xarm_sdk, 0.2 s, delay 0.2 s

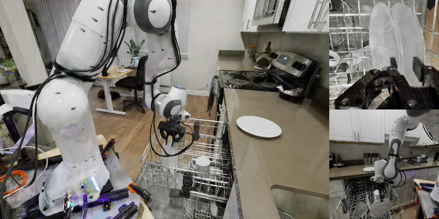R 436 85 -131, -9 10 -99, -63 77 13, 27. Camera -16 -501 451, 52 73 -44, 81 -58 0
arm.set_servo_cartesian([435.7, 85.0, -131.5, 172.4, -0.6, -140.6])
arm.set_gripper_position(273)

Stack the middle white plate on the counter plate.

arm.set_servo_cartesian([442.2, 89.0, -155.6, 172.6, -0.1, -140.0])
arm.set_gripper_position(272)
